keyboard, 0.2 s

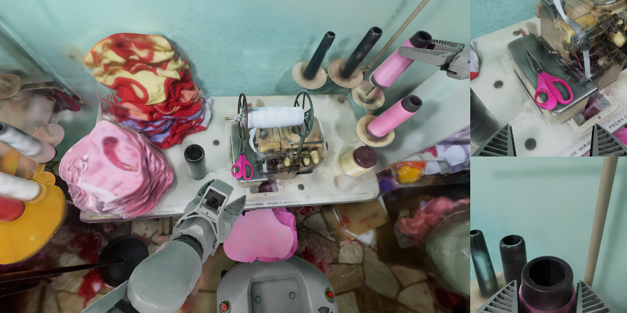R 528 409 518, -48 45 75, 84 0 54, 58. L 27 572 136, 30 76 58, 89 0 -46, 81. Camera 771, 8 92 38, 100 -8 0

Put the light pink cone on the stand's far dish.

R> d1 f23 x40 L> a3 r4 s4 z2
